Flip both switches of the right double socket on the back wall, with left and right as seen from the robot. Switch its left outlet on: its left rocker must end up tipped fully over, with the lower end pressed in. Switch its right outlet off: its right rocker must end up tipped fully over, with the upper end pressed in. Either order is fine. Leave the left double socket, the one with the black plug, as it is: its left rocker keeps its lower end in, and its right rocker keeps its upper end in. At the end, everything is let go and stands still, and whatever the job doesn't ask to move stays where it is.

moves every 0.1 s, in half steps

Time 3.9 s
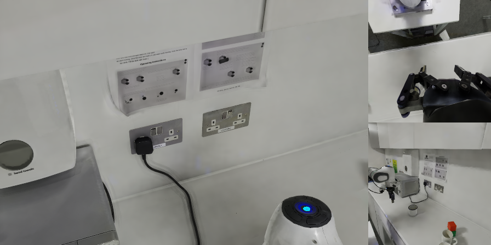C540 R541706348493600500402494479087e595608243

R499484523504500501460
R498466544510498502460
R497442589518498503460
R500424627524496505460
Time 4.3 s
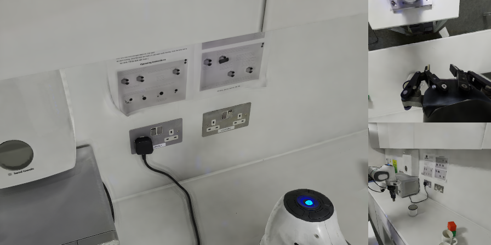C540 R540703351492600504403493479065e595608243

R504420654526494504460
R507424668527494502460
R507434675527492502460
R504440678527492502464
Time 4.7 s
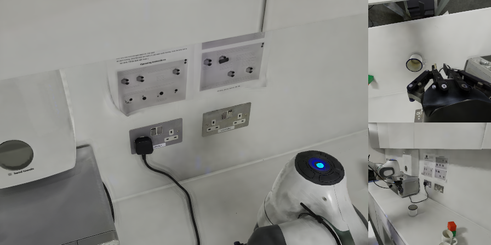C540 R540691371488598518403492476026e592605251

R505448680528492500473
R504452682528492500483
R503456684530492501493
R503458686530492501500
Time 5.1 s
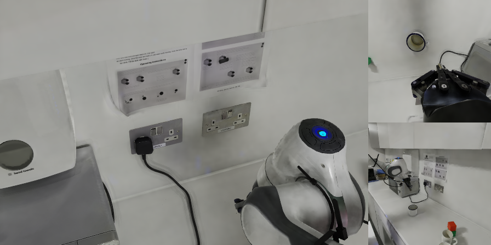C540 R540683399484593533404493472000e588603266

R502462688530494501500
R501466689530494501500
R498470691530494501500
R494474691530492501500
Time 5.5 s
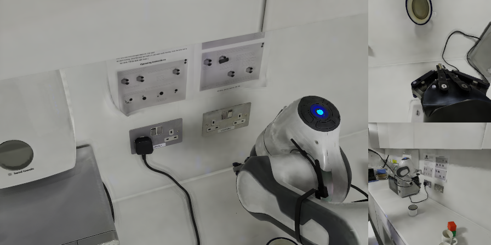C540 R540678420482588545405495470000e584603279

R490478691529492503500
R485480692530492505500
R482484682528494505500
R482488673528494505500
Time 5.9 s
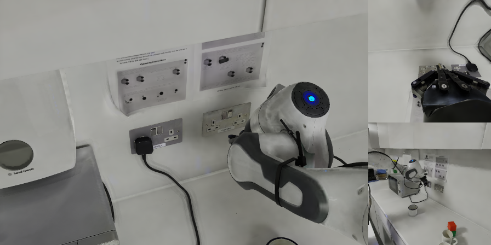C540 R538676448479579557406498467000e579608299

R481490652524494505500
R480492634522494504500
R481490609517494505500
R483488588516496504500
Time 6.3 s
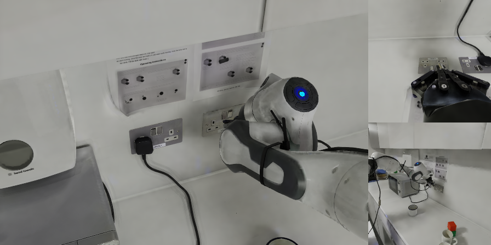C540 R536677464477574563406500465000e576614311

R485486565512496503500
R490484548510496502500
R493484534507496503500
R497484525507498503500
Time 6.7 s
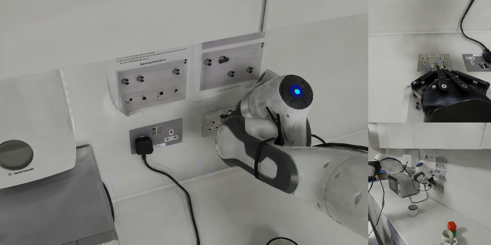C540 R535677469476572565406500465000e575617316

R499486519506498502500
R499486514506498502500
R499488514
R499488513
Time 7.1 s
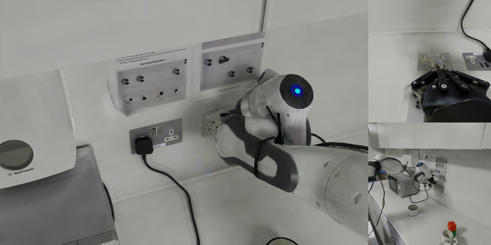C540 R534677470475572565406500465000e575617316

R499490513
R499494508
R499498504
hold
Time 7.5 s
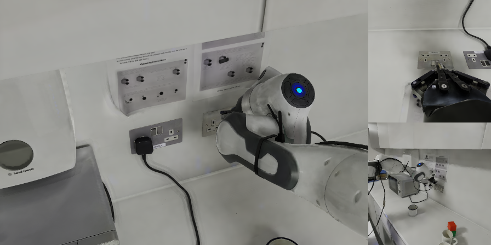C540 R534676472475570566407500464000e575618317

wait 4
R499522508
R497540514
R495552517
R495548517
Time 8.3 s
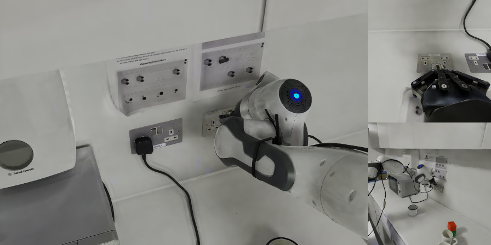C540 R534681473475571566407500464000e575619319

R493536523
R491522524
R491514524
R492508520
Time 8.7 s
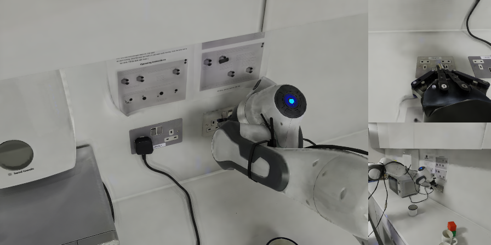C540 R533685476475571566407500464000e574622322

R493504519
R493502517
R492500514
R493500512
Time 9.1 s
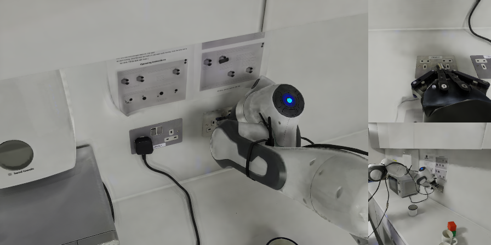C540 R532686478475570567407500464000e573624324

R494500510
R494502510
R492502510
R493502508
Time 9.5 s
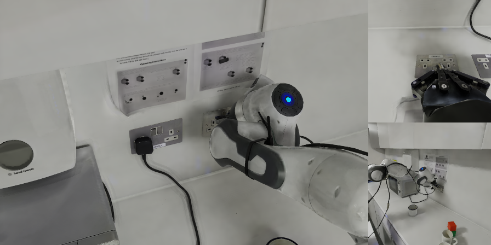C540 R532686479474570567407500464000e573625325

R493502506
R493500506
R494500504
R494500504
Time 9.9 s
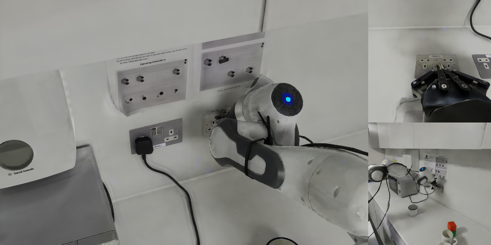C540 R532686480474570567407500464000e573625326

R494500504
R494500504
R494500504
R494500504
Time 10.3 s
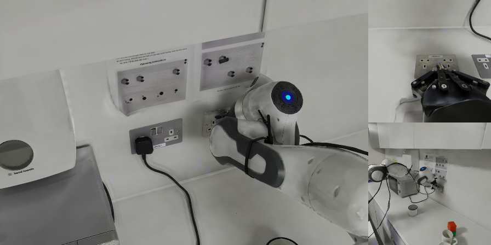C540 R532686479474571566407500464000e573625326

R494500504
R494500504
R494500504
R494500504
R494500504
R500500489
R505500476
R517498474
R529498475
R538490480
R544482487
R532476489
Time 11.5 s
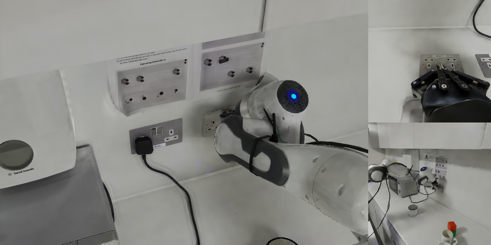C540 R535685480475570567407500464000e574625326

R519476490
R506482491
R499488491
R498490495
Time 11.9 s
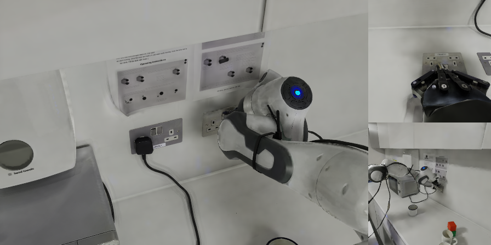C540 R537683481475570567406501465000e575625326

R496490499
R496490500
R497492503
R497496503
